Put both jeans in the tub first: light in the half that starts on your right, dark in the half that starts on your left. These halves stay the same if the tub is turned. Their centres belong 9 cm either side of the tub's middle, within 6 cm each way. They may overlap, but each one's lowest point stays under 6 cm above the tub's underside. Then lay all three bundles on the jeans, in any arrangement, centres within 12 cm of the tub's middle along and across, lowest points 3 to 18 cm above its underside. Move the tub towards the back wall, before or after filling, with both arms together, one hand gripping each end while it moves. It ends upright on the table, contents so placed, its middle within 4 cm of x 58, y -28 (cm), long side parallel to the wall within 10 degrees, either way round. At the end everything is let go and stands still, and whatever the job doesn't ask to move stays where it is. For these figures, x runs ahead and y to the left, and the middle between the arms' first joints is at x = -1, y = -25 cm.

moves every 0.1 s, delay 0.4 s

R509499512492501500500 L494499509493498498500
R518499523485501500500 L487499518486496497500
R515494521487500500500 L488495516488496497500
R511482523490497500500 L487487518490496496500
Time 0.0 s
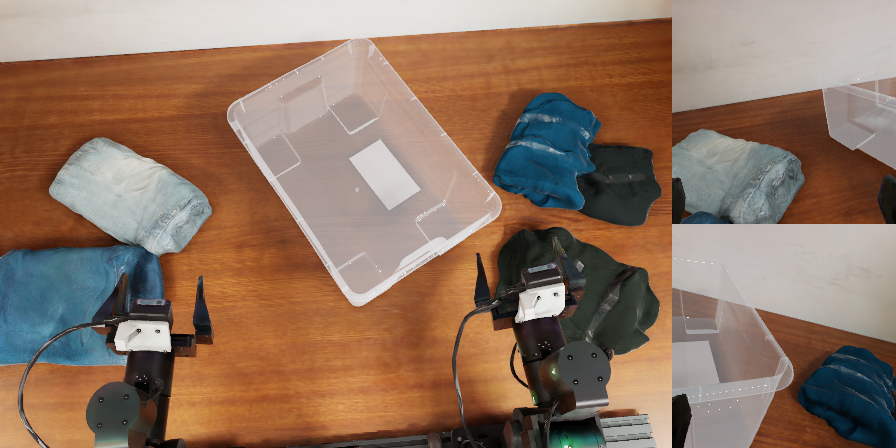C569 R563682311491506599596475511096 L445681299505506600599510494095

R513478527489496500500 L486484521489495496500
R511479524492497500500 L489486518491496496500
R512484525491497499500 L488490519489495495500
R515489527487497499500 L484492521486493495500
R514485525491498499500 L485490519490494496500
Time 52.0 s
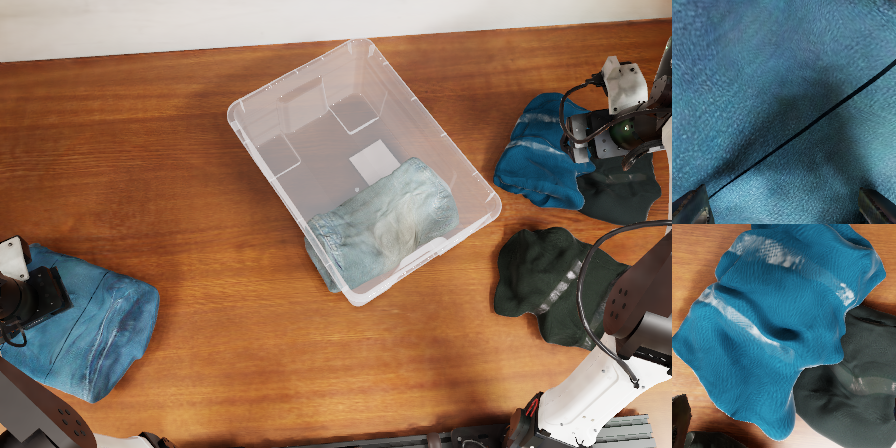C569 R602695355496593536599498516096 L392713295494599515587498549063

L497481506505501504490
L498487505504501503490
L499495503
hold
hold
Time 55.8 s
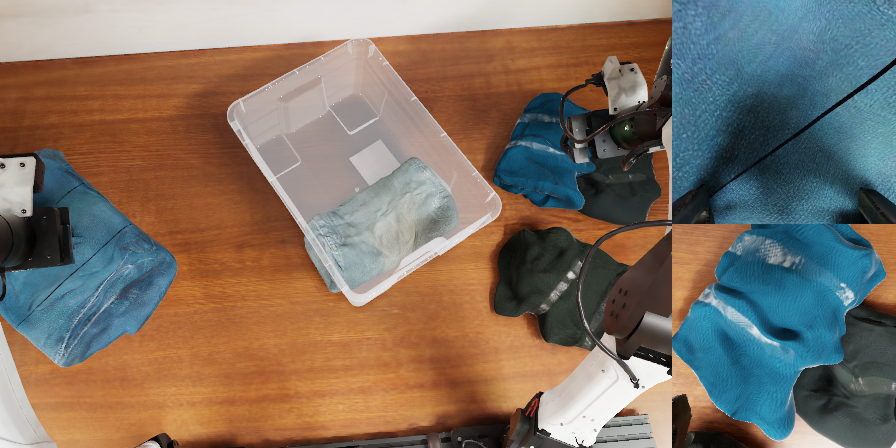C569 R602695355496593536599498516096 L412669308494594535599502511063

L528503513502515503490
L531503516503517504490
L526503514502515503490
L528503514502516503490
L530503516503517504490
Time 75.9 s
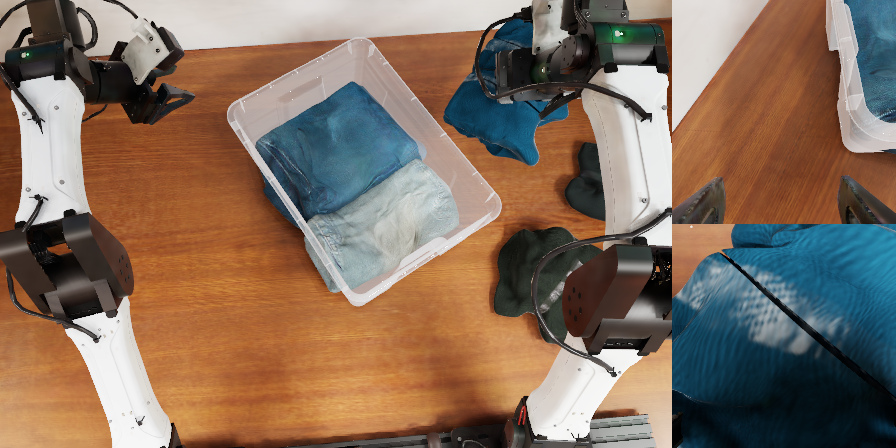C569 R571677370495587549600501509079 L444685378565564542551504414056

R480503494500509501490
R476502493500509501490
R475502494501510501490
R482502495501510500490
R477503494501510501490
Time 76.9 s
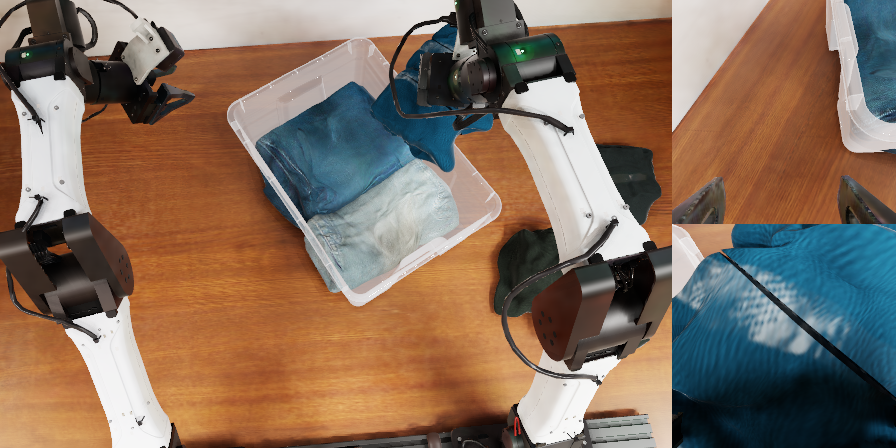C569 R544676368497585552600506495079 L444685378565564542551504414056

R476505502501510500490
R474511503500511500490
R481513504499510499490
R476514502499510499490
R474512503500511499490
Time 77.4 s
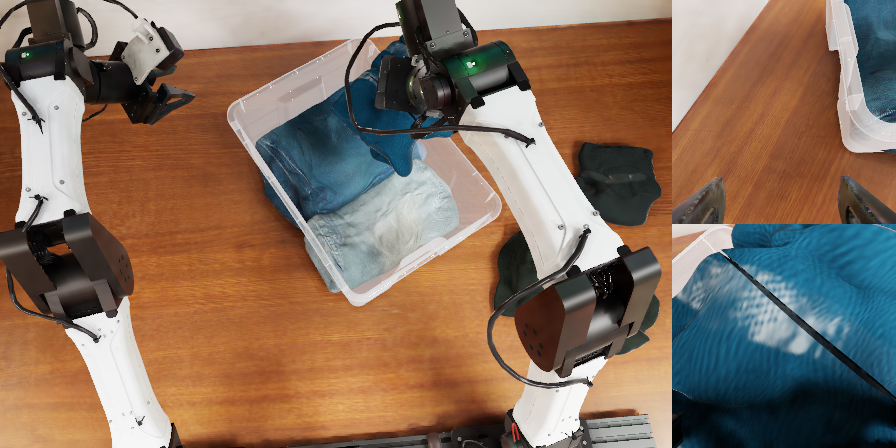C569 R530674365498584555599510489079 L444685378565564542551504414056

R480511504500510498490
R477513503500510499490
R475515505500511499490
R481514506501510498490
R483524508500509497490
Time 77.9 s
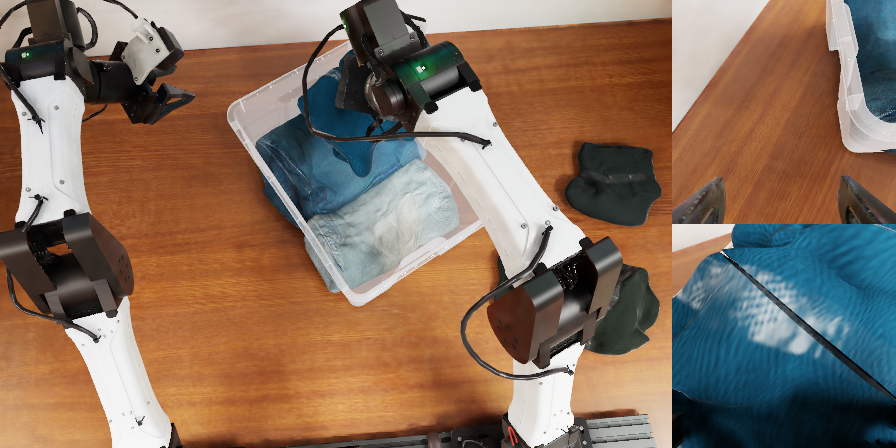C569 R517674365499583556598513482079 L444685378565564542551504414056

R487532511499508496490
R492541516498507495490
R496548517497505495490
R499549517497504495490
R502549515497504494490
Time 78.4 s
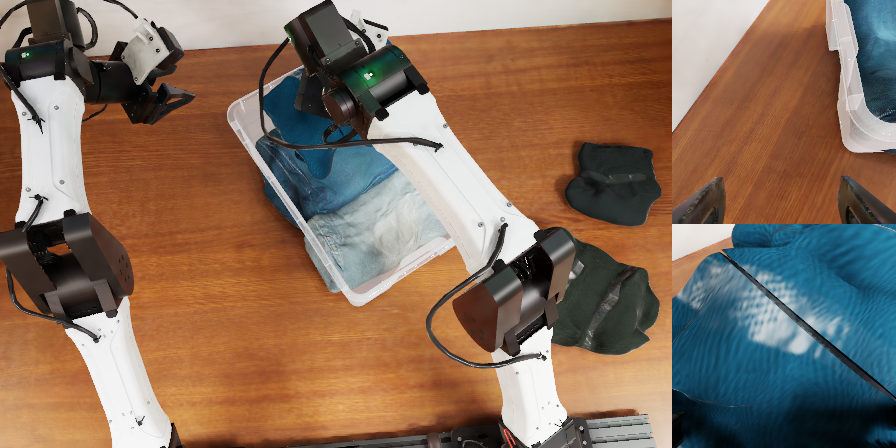C569 R505675365500582557596516477079 L444685378565564542551504414056

R505552511495503492490
R508553508493503492490
R510551506493503491490
R510539505495503493490
R510534504495503493490
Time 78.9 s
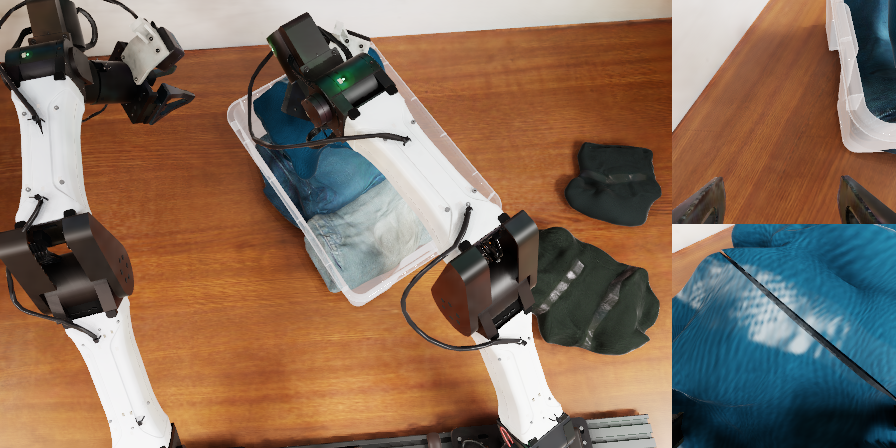C569 R501687370502583556595515474079 L444685378565564542551504414056

R510532504496503494490
R509532505496503494490
R509531505496503494490
R509529505496503494490
R509527505497503495490
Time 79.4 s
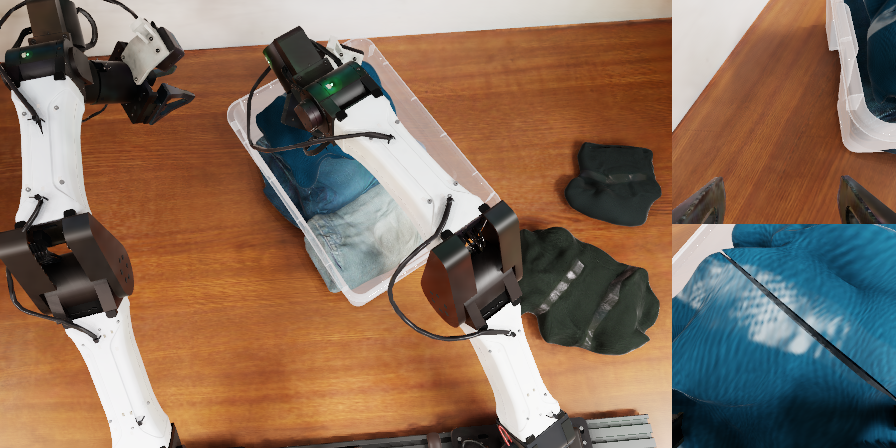C569 R500697370505586551596510473079 L444685378565564542551504414056

R509524505497503495490
R509522504497503495490
R509521504498503495490
R510519504498503495490
R510517504498503496490
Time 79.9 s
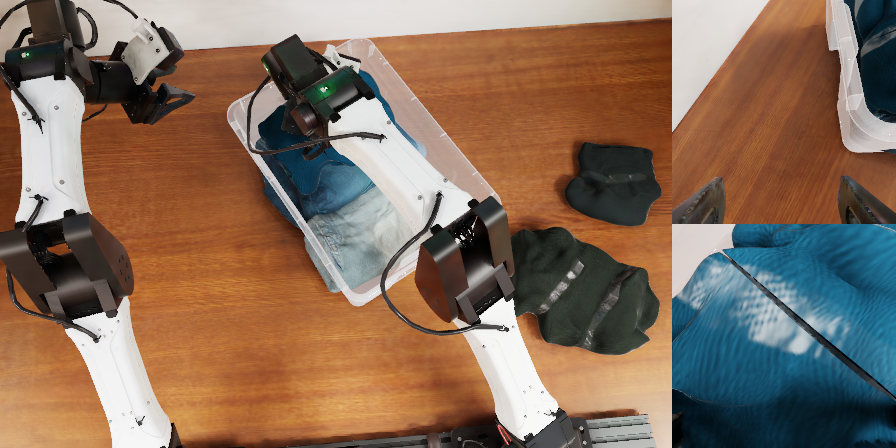C569 R500702370507587548596507473079 L444685378565564542551504414056

R510517504498503496490
R510517504498502496490
R510515503499502496490
R508511503499502497490
R507510502499502497490
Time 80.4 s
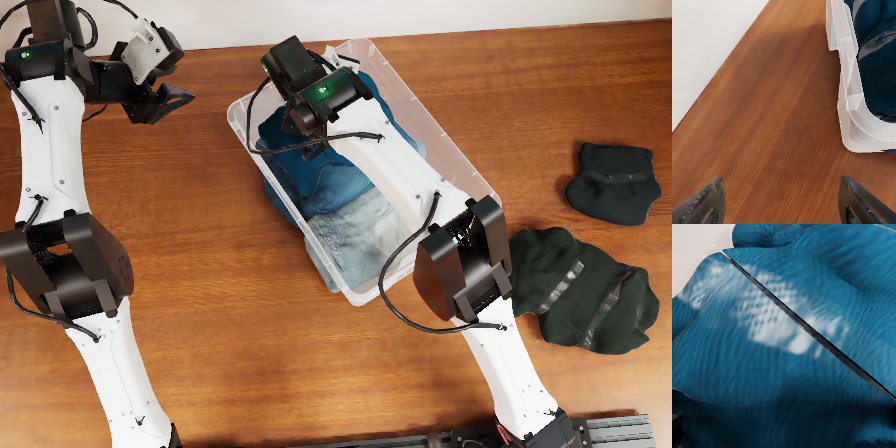C569 R500703370507588548596507473079 L444685378565564542551504414056

R506509502499501497490
R504507501
R504506500
R504506500
R504506500
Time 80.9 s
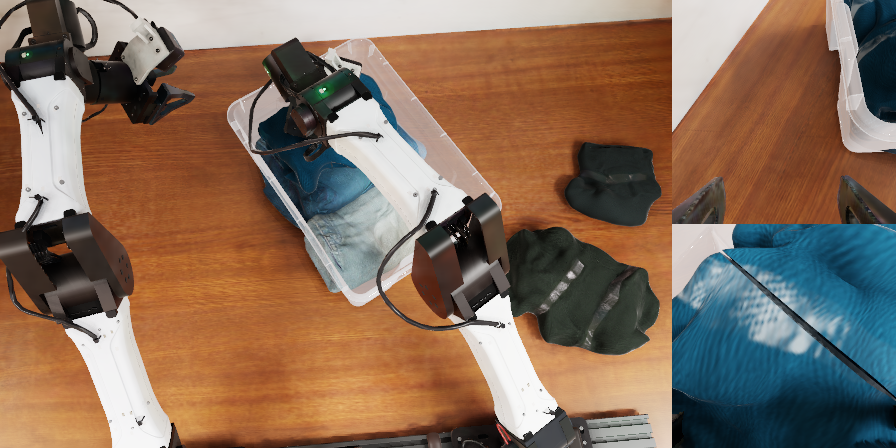C569 R502706371510588547596505472079 L444685378565564542551504414056

R503506500
R503506500
R502505500
R502505499
R502505499
R502505499
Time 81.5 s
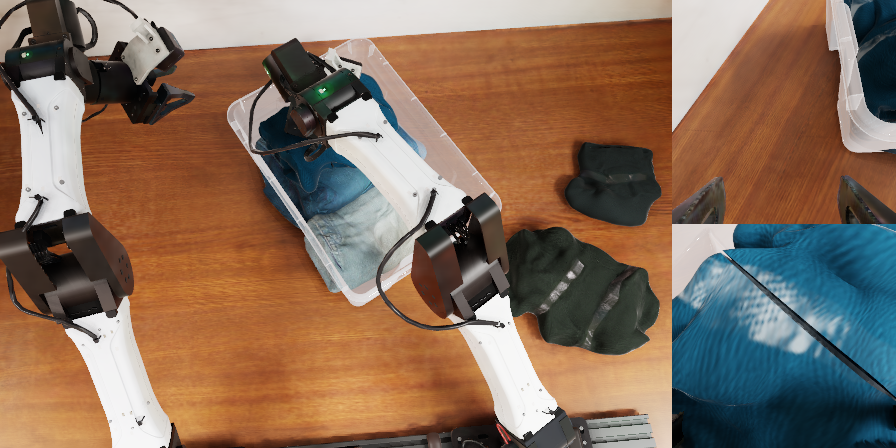C569 R502706371511587547596504471079 L444685378565564542551504414056

R502504499
R501504499
R501504499
R501504499
R501504499
R501504499
R501503499
R500503499
R500503499
R500503499
R500503499
R500503499
R500503499
R500503499499500500516
R500503498499500500516
R500503498499500500514
R495501496
R495501496
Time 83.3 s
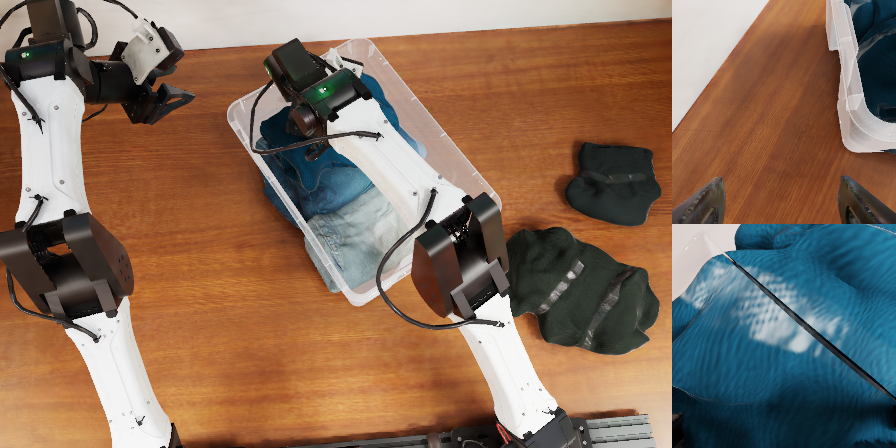C569 R503706371511587547596504471079 L444685378565564542551504414056

R495500496
R494479485
R492458473
R493438465503499504500
R490420463510499509500
R488423475513499510494
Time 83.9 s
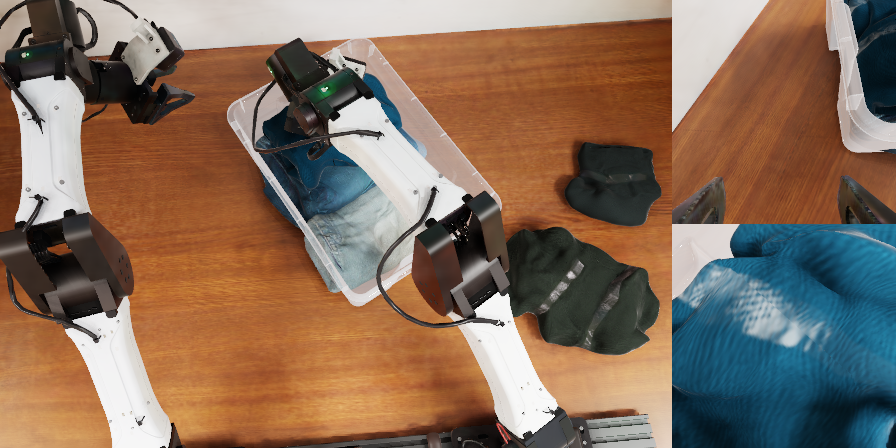C569 R504707372513587547595502470093 L444685378565564542551504414056

R489430489514500511494
R503443490511496508500
R517453483507490505500
R524451478505486504500
R527445480506484506500
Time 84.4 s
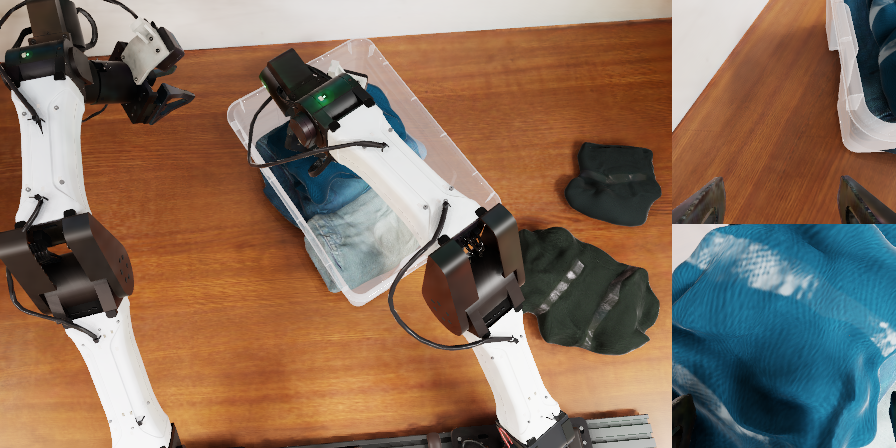C569 R505699360514589543596498471090 L444685378565564542551504414056

R528448481506483507500
R527454479504481506500
R516459485505484506500
R514461486505483506500
R517462484505483506500
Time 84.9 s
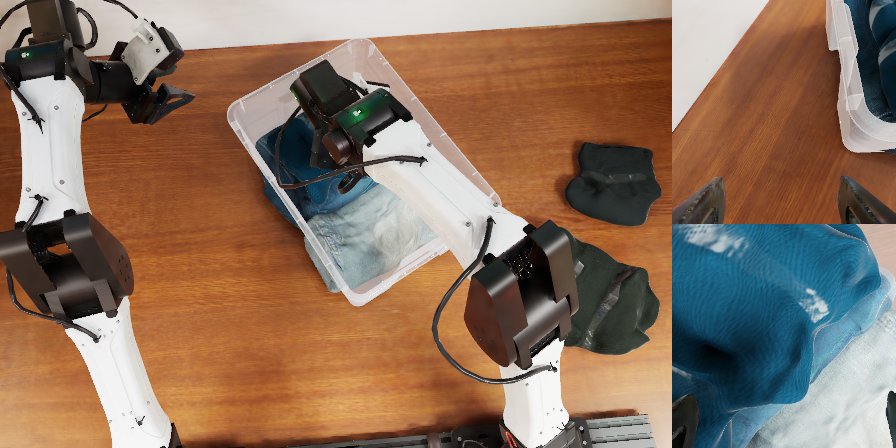C569 R515696351512591541598495481088 L444685378565564542551504414056

R524462480505482505500
R516459487507485506500
R515461487507484506500
R518465484506482506500
R525467479505481505500
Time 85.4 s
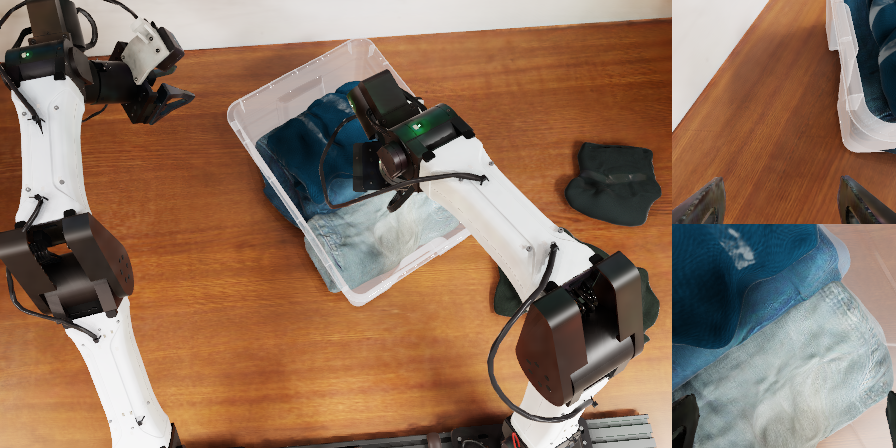C569 R528696341507594534600493499088 L444685378565564542551504414056

R516465485507484505500
R515466484506483505500
R518469482505482504500
R525470478504481503500
R516469485507483504500
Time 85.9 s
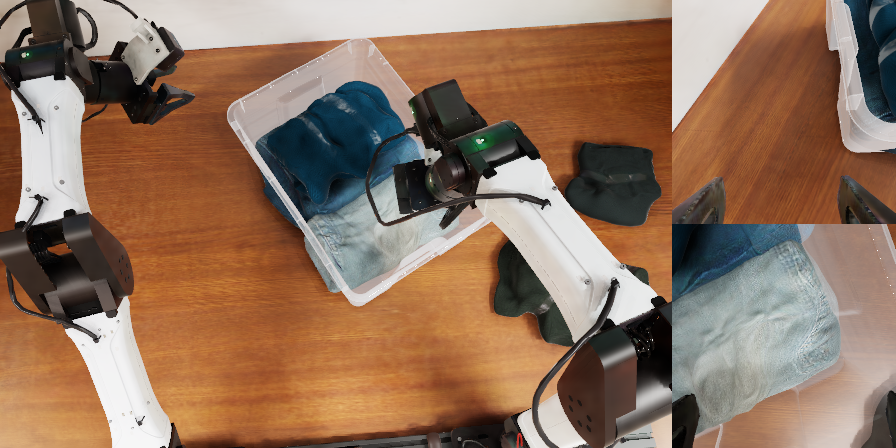C569 R541694333502595531599493514088 L444685378565564542551504414056

R515470486508482504500
R519473483506481504500
R525474479505480503500
R515473486508483503500
R514475487508481503500
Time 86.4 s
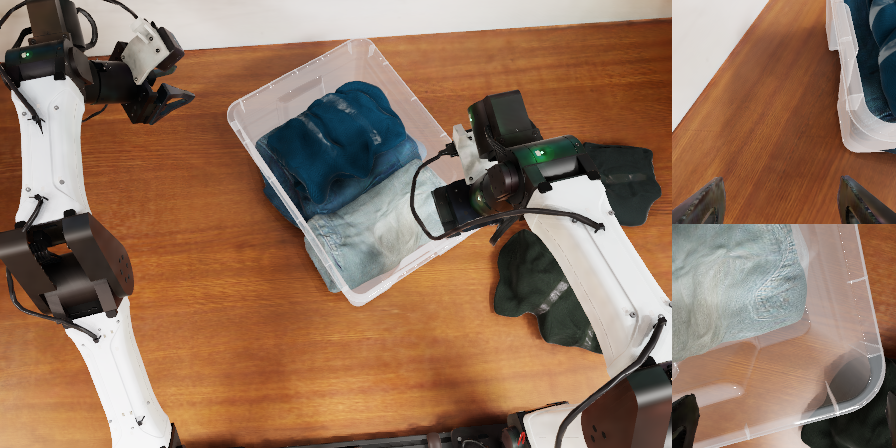C569 R553692325498597524595494530088 L444685378565564542551504414056

R518477484507481503500
R526479481506480502500
R516478488509482502500
R516479488509481501500
R519481485508480501500
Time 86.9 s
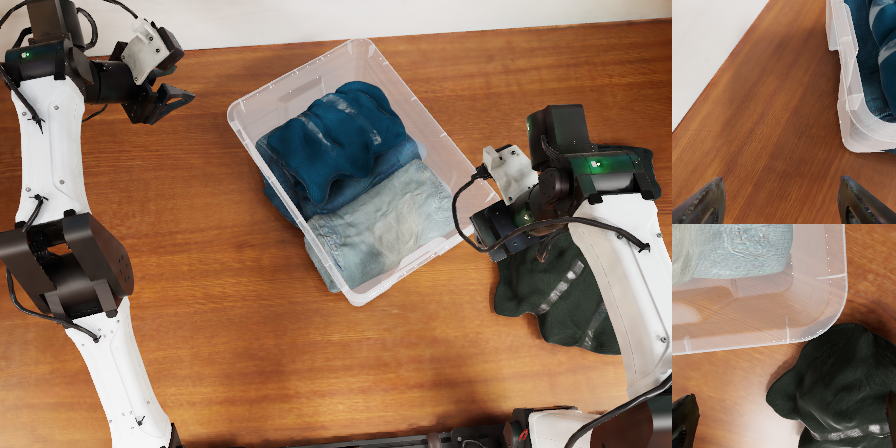C569 R564692316495598517589497545088 L444685378565564542551504414056

R526483482507479500500
R517482489509482500500
R517483490509481500500
R521484487509480499500
R526486485508480498500
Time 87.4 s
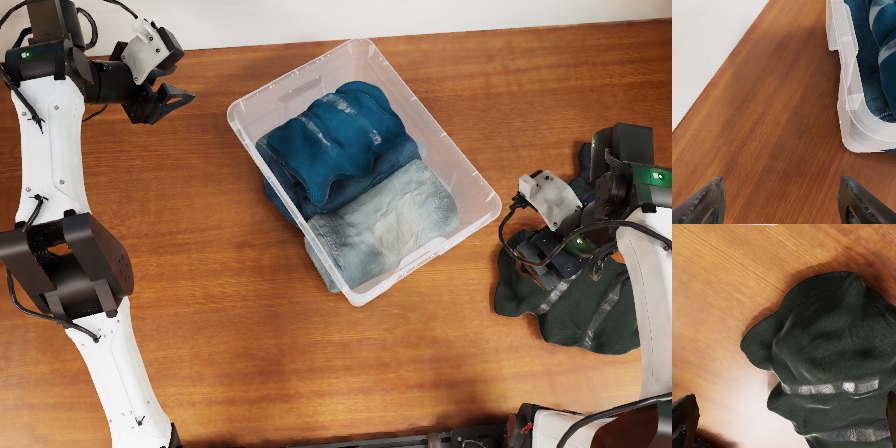C569 R577693306492599510581501559088 L444685378565564542551504414056

R518486490509482498500
R516485492509483497500
R515486493508484497500
R515486494507486497500
R513487496507488496500
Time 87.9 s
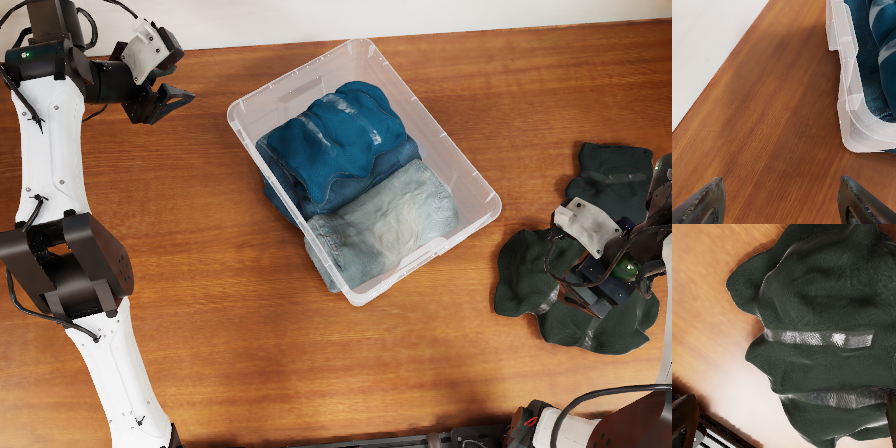C569 R589695298489599505569504572088 L444685378565564542551504414056

R511488497506490496500
R509488498506491496500
R508488499506492496500
R508488500506493496500
R508489499505494496500
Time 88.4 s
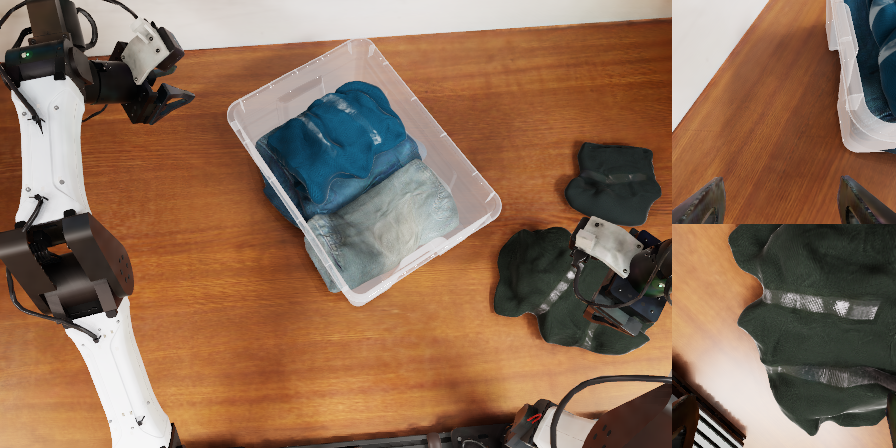C569 R595695293488599504559504581088 L444685378565564542551504414056

R508489499505495496500
R506488500505496496500
R503488502506497497500
R501487504506497497500
R500487504506498497500
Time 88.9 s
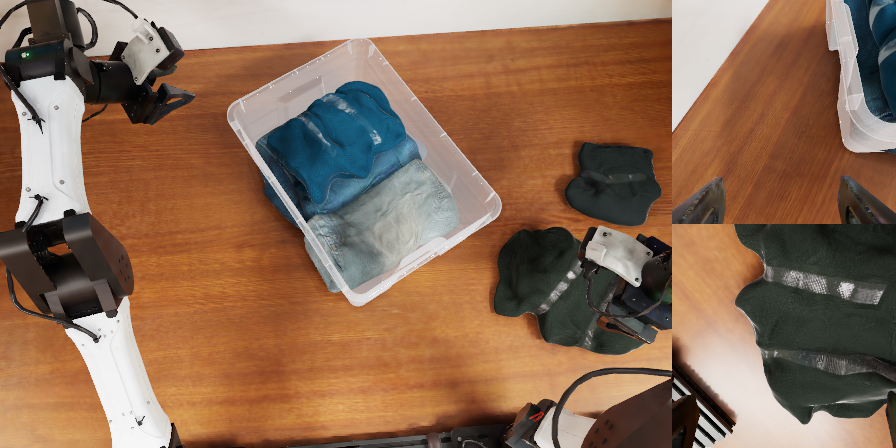C569 R598695291489599503553504585088 L444685378565564542551504414056

R500487505506499497500
R500487505506499497500
R500487504506499497500
R500488504505499497500
R500490505504499498500
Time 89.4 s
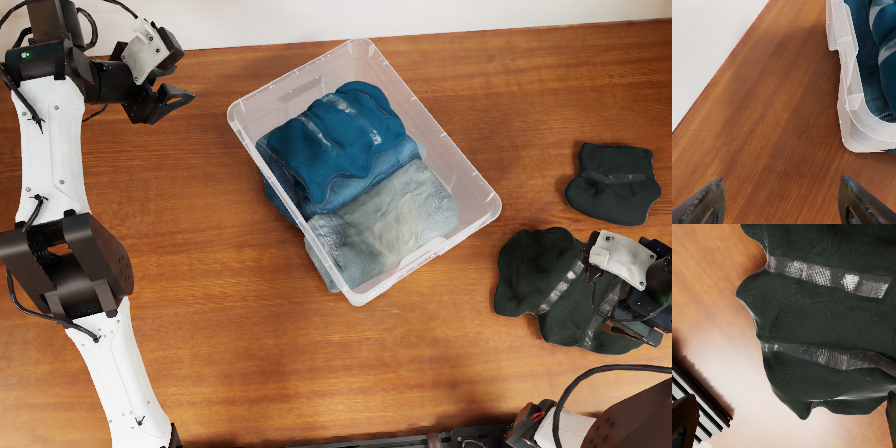C569 R599696290489599502551504586088 L444685378565564542551504414056

R501493505503500499500
R501495504
R500497503
R500498502
R499499502
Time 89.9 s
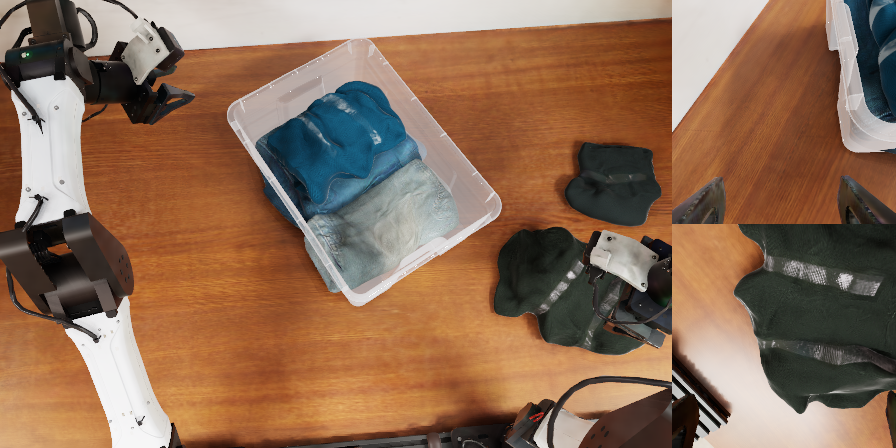C569 R599693290491599505551500586088 L444685378565564542551504414056

hold
hold
hold
hold
R497515501
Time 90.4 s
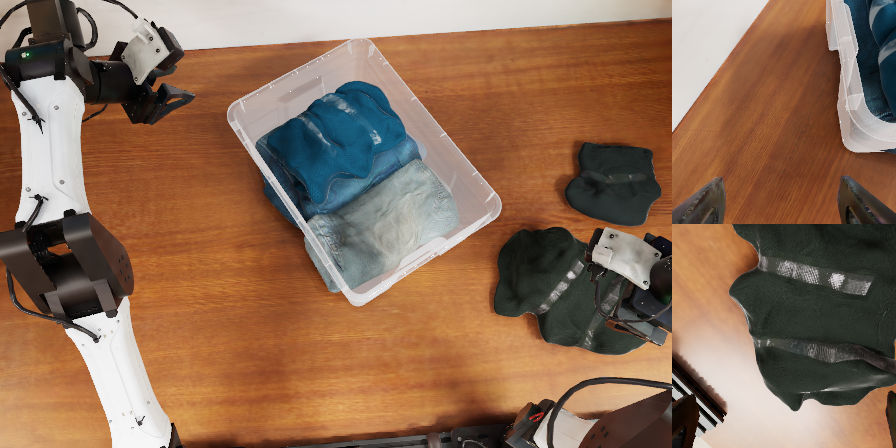C569 R600693291491599506551499586088 L444685378565564542551504414056

R495530501
R491540499499502501500
R487546495496502502500
R487547496496503502500
R487546495496503502500
R489545494496503502500
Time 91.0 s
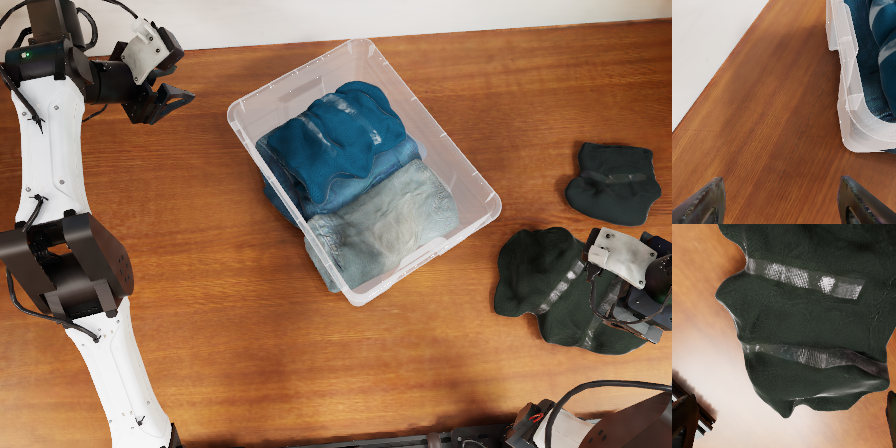C569 R600696293493599509550496586088 L444685378565564542551504414056

R490543493495502503500
R490541492494502503500
R491532491494501503500
R491528491495501503500
R493526492495501502500
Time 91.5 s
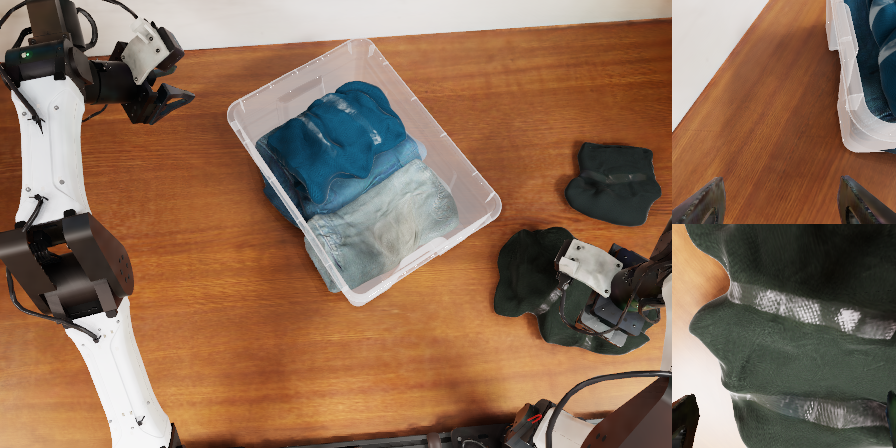C569 R598710294494599511551493586088 L444685378565564542551504414056

R492526491495501503500
R492522490495501503500
R492520490495501503500
R492520490495501502500
R492521491495501502500
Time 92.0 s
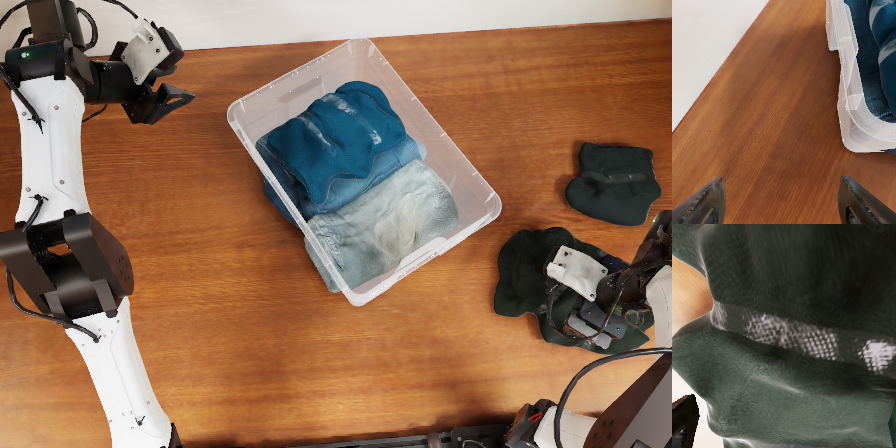C569 R597720295494599511552494585088 L444685378565564542551504414056

R492522490495501502500
R492523490495501503500
R491522487494500503500
R490521486493500504500
R490520486493500504500
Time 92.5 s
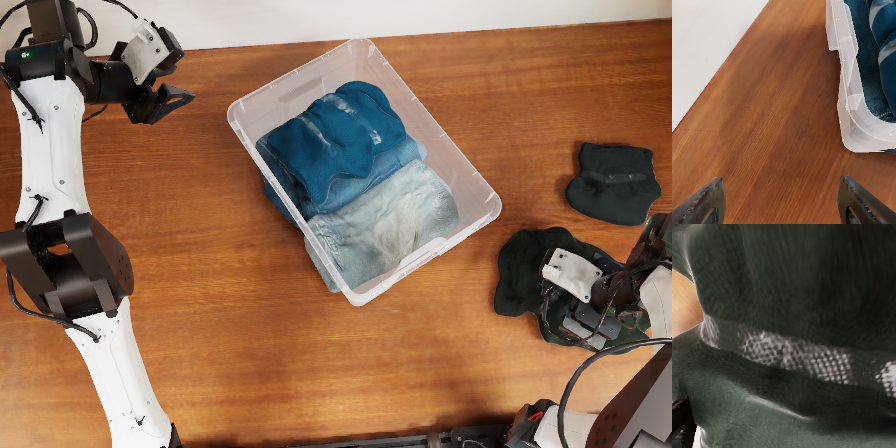C569 R596723295494599511552494585088 L444685378565564542551504414056

R490520486493500504500
R491520486493500504500
R491520486493500504460
R490520486493500504460
R490521485492500504460
R490520484493501503460
R490519484493500503460
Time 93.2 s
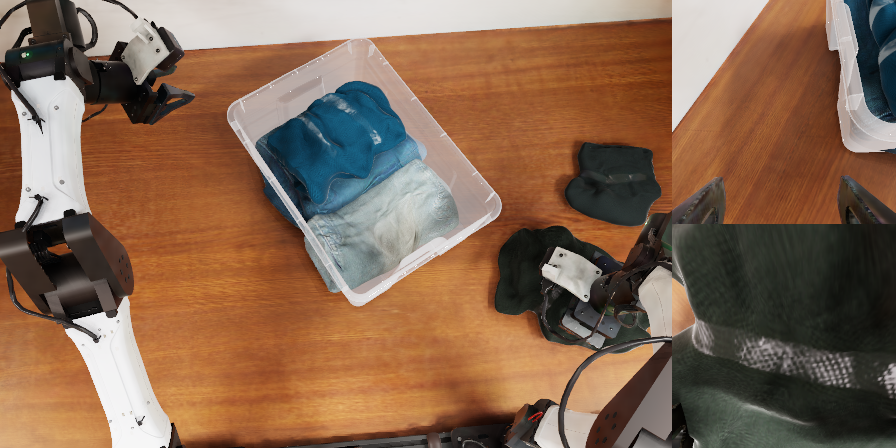C569 R597723296495599513552492585081 L444685378565564542551504414056

R490519484493500503460
R490519484493500503490
R490519484493500503490
R490519484493500504490
R490519484493500503490
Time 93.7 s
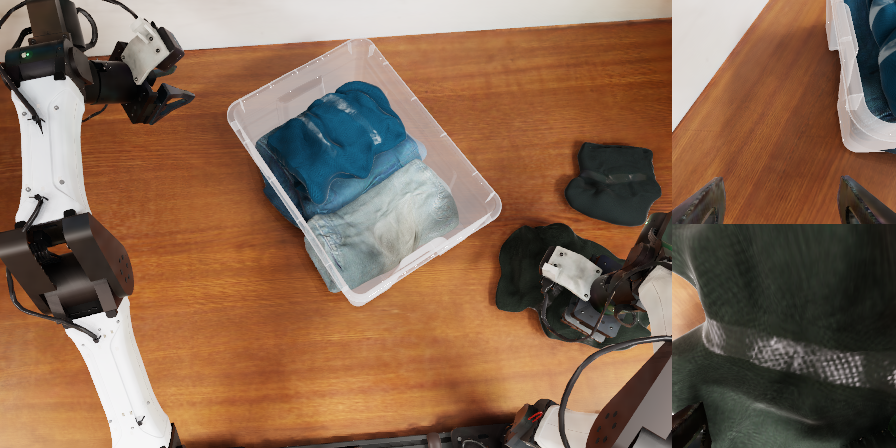C569 R597723296495599513552492585072 L444685378565564542551504414056

R490519484493500503490
R490519484493500503490
R490519484493500503490
R490519484493500503490
R490519484493500503490
R490519484493500503490
R490519484493500503490
R490519484493500503490
R490519484493500503490
R500500500500500500490
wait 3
R500493500
R500484500
R501477502
R502473504
R503472505503500498490
R502473504
R502482504
R502490504
R501496502
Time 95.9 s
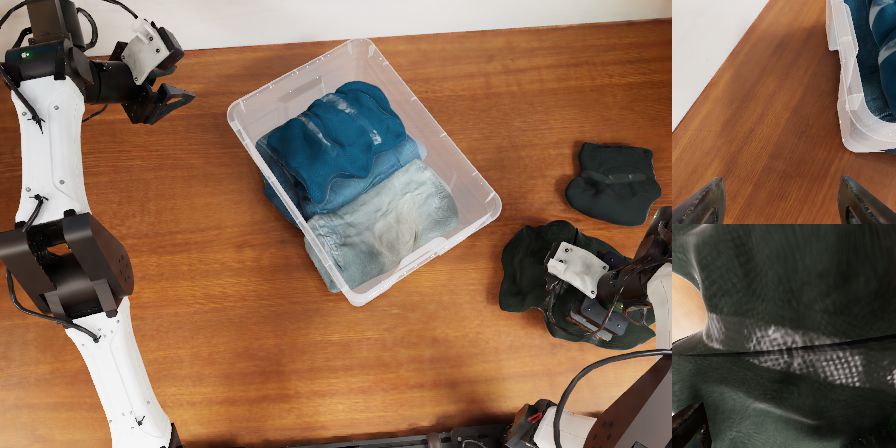C569 R597717296494599511552494585072 L444685378565564542551504414056

R501497501
R501497502
R501497502
R501497501
hold
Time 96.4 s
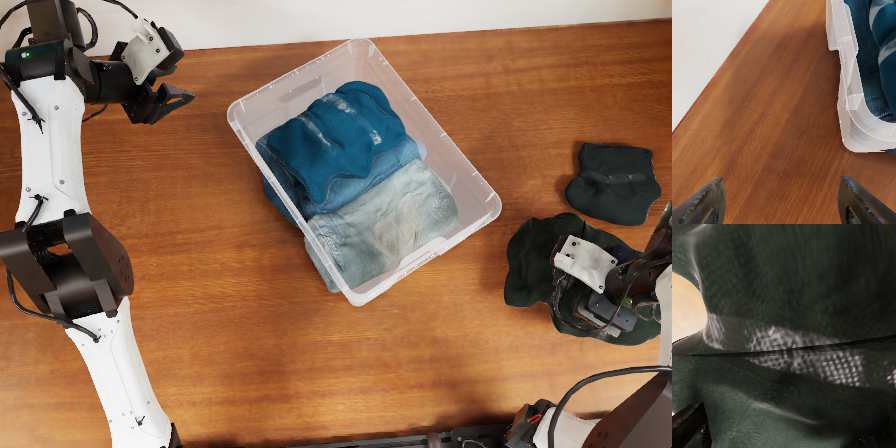C569 R597712297495599513552492585072 L444685378565564542551504414056

hold
hold
hold
hold
R500492500
R500485500
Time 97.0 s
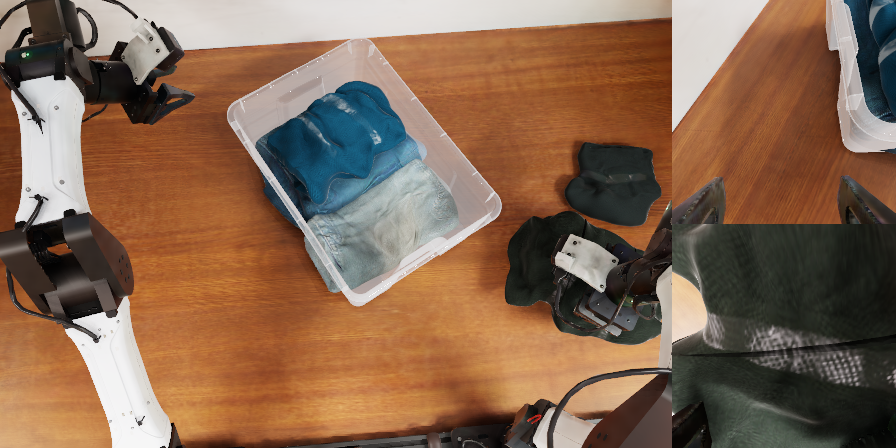C569 R597711297495599513552491585072 L444685378565564542551504414056

R501476502
R502472503503500499490
R502471503504500498490
R501470502504500498490
R501470502503500499490
R501470502503500499490
R501471503504500499490
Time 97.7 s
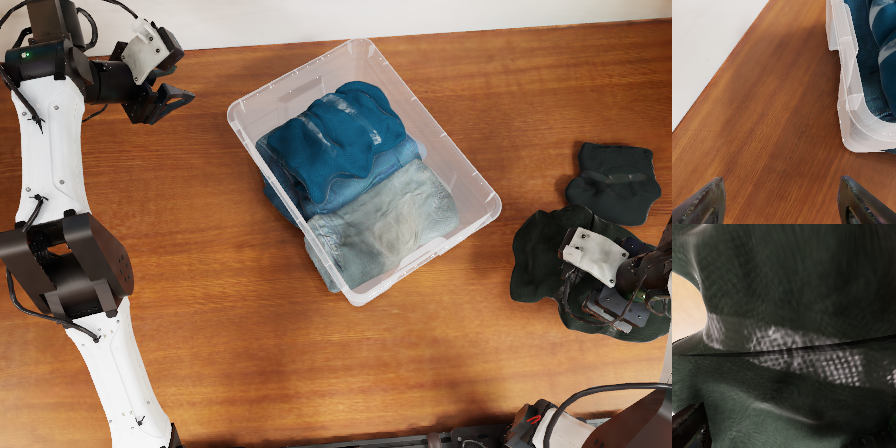C569 R597703297495599514552491585072 L444685378565564542551504414056

R500471503504500499490
R496471505504500498490
R493472507504500498490
R488477508503506500490
R485481509502513502490
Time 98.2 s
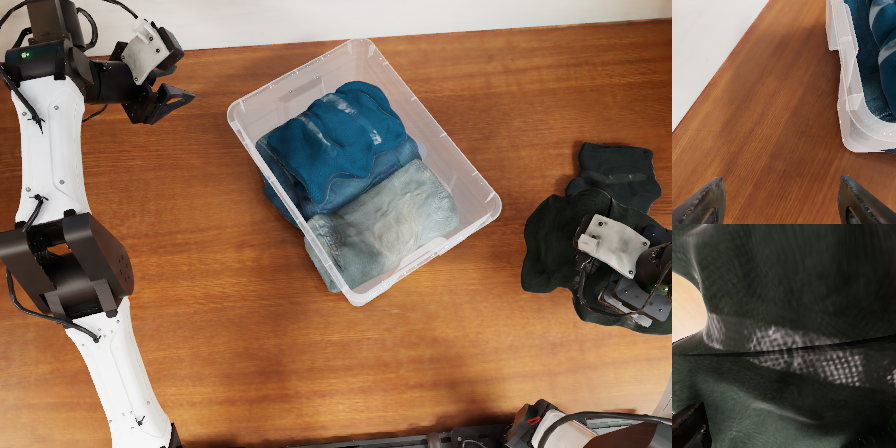C569 R597689297497598517552486584072 L444685378565564542551504414056

R480487511501520505490
R478491512500526506490
R475496514499529507490
R473499515499531507490
R473502515498532507490
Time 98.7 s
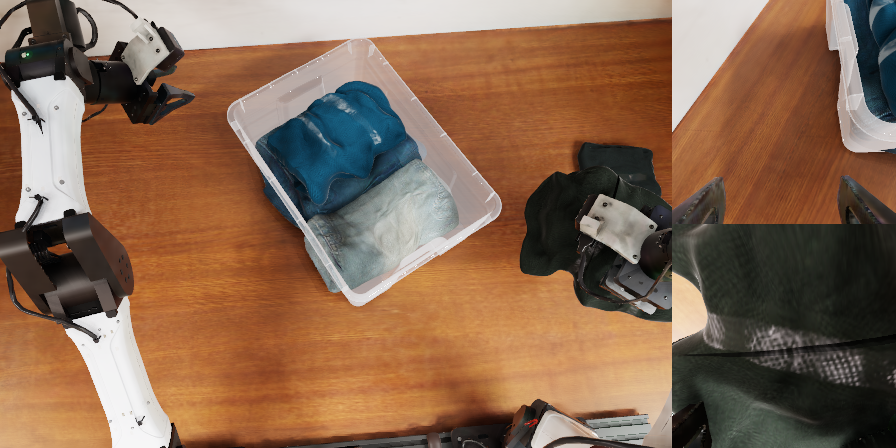C569 R593678300499597522555482582072 L444685378565564542551504414056

R474503517497533507490
R475503519497534507490
R475504521498534506490
R475504521498534506490
R475504521498534505490
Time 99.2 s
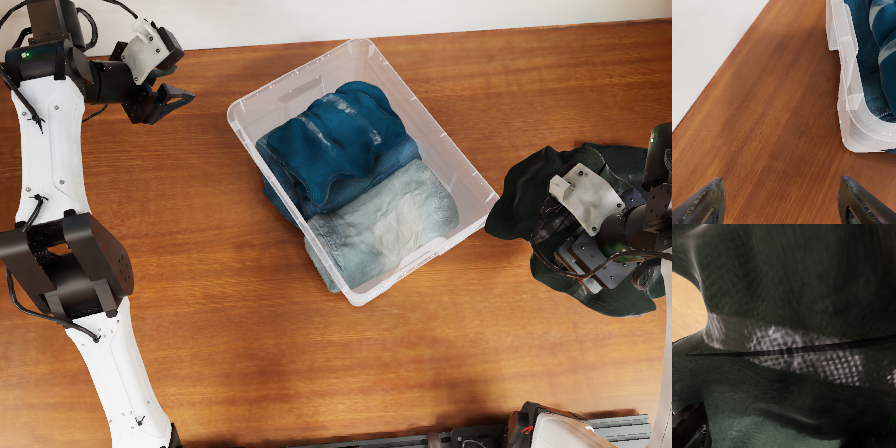C569 R579675305496597523577488563072 L444685378565564542551504414056

R475504521498534505490
R475504522498534505490
R475504522499534505490
R475504523499534505490
R474505523499533505490
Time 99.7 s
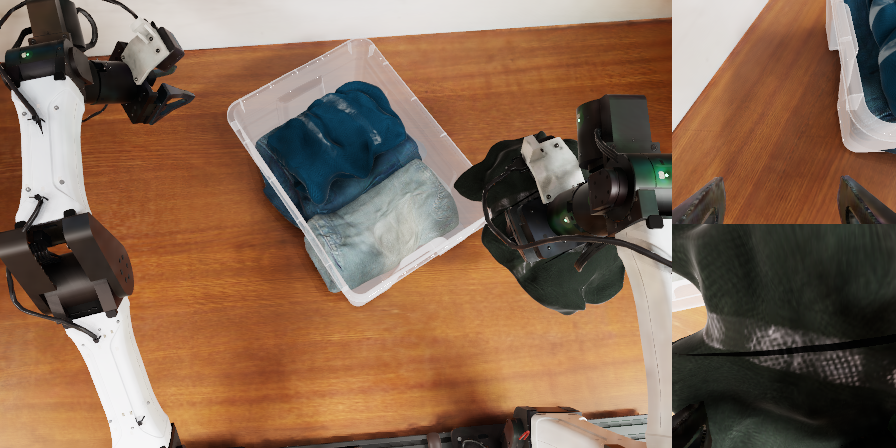C569 R565675312494597523594498533072 L444685378565564542551504414056

R474505523499533504490
R474505523499533504490
R474505523499533504490
R474505524500533504490
R473505524500533504490
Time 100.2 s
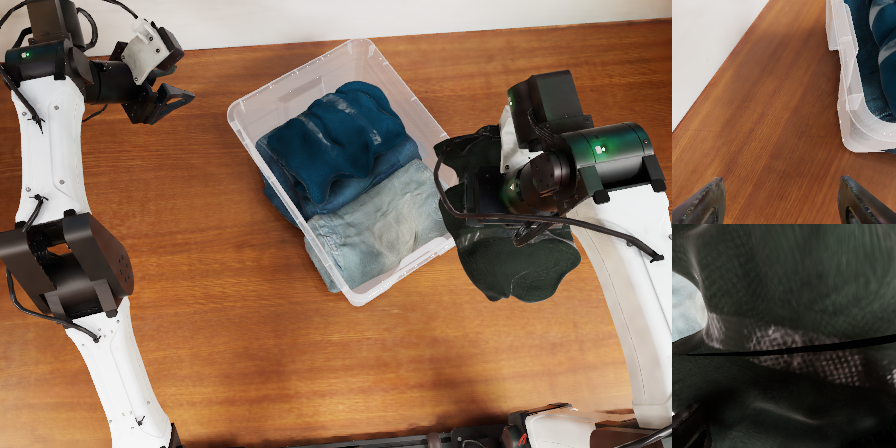C569 R552674318494597523600507498072 L444685378565564542551504414056

R473505524500533504490
R473505524500533504490
R473506524500532504490
R474507523500532503490
R475508522499532503490
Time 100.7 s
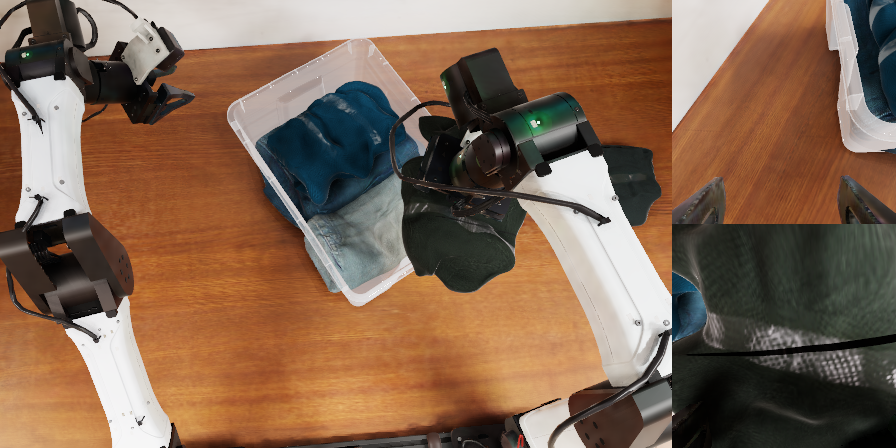C569 R540674325494597523593514467072 L444685378565564542551504414056

R476510520499532503490
R480517518498529501490
R483523516497526499490
R491534512494519495490
R498542509493512493490
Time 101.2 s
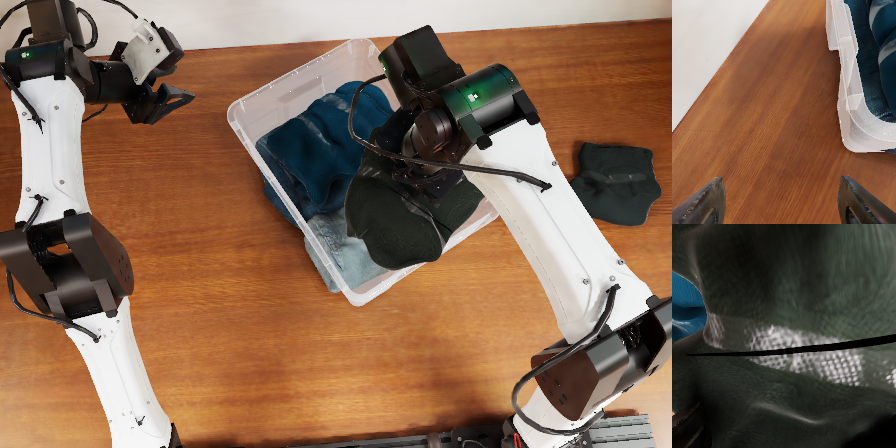C569 R525673334493596526572523434072 L444685378565564542551504414056

R503546505493507491490
R505548503493504490490
R507554501492502489490
R507558500491502489490
R508556499491501489490
